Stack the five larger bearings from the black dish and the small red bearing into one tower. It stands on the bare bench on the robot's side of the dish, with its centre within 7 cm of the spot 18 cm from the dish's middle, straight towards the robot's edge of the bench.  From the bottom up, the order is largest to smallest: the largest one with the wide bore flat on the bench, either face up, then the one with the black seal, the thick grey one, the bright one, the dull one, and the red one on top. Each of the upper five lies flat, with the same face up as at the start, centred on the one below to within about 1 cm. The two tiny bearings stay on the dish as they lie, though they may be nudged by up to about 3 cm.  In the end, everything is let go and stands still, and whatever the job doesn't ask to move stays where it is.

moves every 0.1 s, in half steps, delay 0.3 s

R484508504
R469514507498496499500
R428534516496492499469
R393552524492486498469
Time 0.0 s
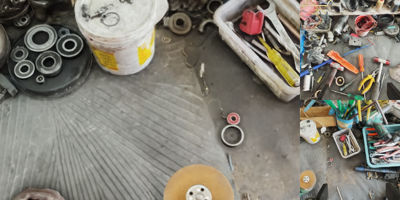C568 R568593294489588545597500524088 L392589243487587547596499528088

R359570533491480495469
R333584540489474495490
R319592546485470493476
R312598550483466493492
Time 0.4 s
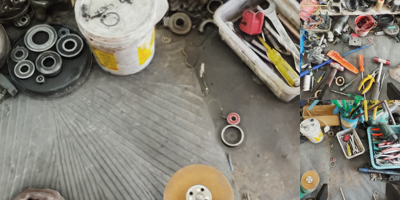C568 R559597296487589543596500527080 L392589243487587547596499528088

R308600555481462492500
R307598559481458492500
R309598566482456490500
R310600570480454490500
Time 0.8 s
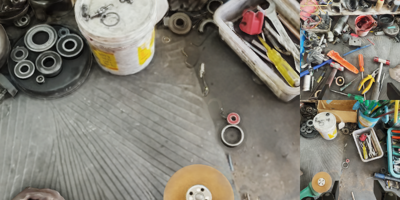C568 R538608302485592535592500539056 L392589243487587547596499528088

R314602576481454488500
R317604581481452486500
R321606588481452486500
R324606593482452484500
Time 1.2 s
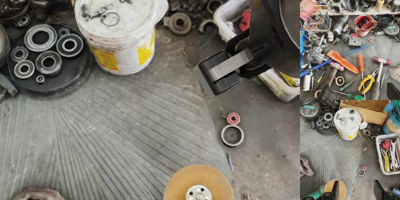C568 R515620310484595525583500556056 L392589243487587547596499528088

R328608599484452485500
R333610604484454483500
R342614609486454483500
R346618615487456481500
